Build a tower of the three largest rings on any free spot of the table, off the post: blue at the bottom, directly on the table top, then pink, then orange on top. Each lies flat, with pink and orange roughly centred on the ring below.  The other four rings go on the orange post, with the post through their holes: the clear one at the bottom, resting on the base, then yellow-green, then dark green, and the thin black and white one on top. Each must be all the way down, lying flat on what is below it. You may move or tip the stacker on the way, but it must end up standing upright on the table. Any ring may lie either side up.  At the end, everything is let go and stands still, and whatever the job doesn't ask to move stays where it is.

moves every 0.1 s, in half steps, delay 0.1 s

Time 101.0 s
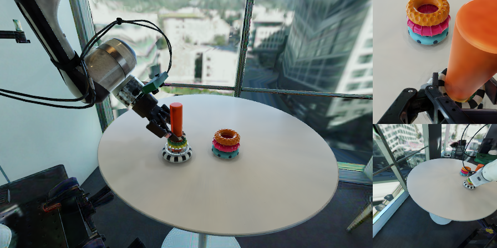C529 R494584382573567487483500401060e415447327

R501510506502500502528
R499506504500500502528
R500502502500500500528
R500500502500500500522
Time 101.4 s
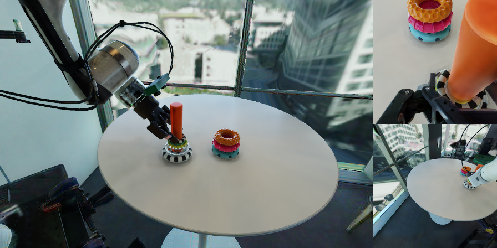C529 R494586383572568488483500401070e416448328

R498498500500500500513
R498498500500500500505
hold
hold
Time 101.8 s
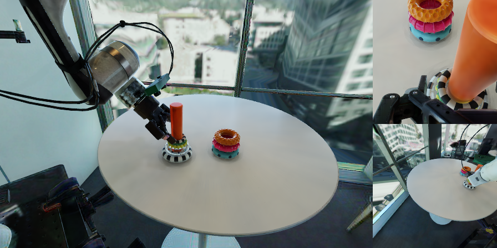C529 R494586383572568488483500401088e416448328

R469494505
R437488509
R400482513
R375474508
R383468497
